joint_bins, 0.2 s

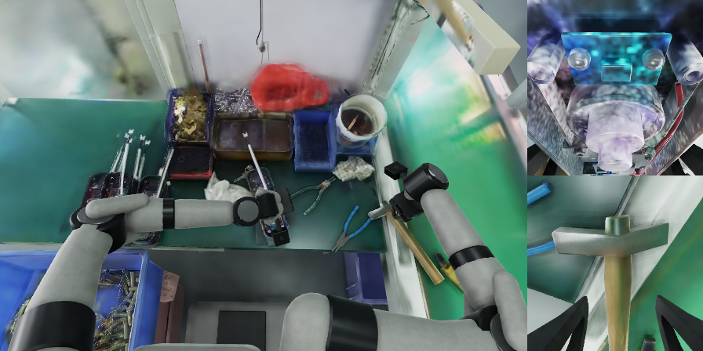R joints -24 85 -19 -111 21 70 -59, 376 -472 323, 0 -1 -100, 46 -89 0, 53. L joints -61 11 -83 -97 -49 14 -79, 412 -104 265, 33 10 -94, -30 95 0, 72. Camera 79 -97 1108, 46 1 -89, 1 -100 0

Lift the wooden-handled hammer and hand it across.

128 128 128 128 128 128 128 155 119 133 133 118 137 127 122 90
